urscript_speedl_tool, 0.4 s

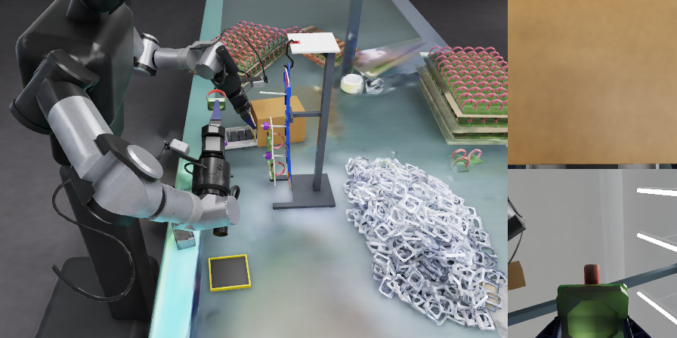R -99 589 970, -5 -41 91, 7 -91 -41, 40. L -16 879 1365, 48 87 11, 21 1 -98, 97. Camera 962, -1 63 78, 100 1 0

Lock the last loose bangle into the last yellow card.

speedl(in_tool([0.000, 0.000, 0.000, 0.00, 0.00, 0.00]), a=5) # right
rq_move(188) # right
speedl(in_tool([0.020, 0.000, -0.036, 0.00, 0.00, 0.00]), a=5) # left
rq_move(26) # left
